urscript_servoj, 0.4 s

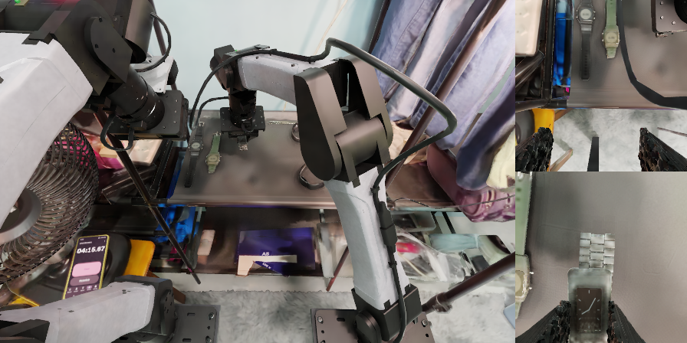R joints 32 128 110 -56 5 23, 429 66 80, 27 7 -96, 14 -99 -3, 25. L joints -5 65 75 -70 -2 -5, 257 176 254, 49 0 -87, 0 -100 1, 57. Camera -88 7 573, 63 2 -77, 3 -100 -1
servoj([0.5644, 2.2356, 1.9143, -0.9720, 0.0818, 0.4070]) # right
rq_move(188) # right
servoj([-0.0884, 1.1346, 1.3007, -1.2289, -0.0382, -0.0910]) # left
rq_move(101) # left

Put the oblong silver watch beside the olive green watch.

servoj([0.6046, 2.4077, 2.0069, -0.9549, 0.1388, 0.5859]) # right
rq_move(198) # right
rq_move(97) # left
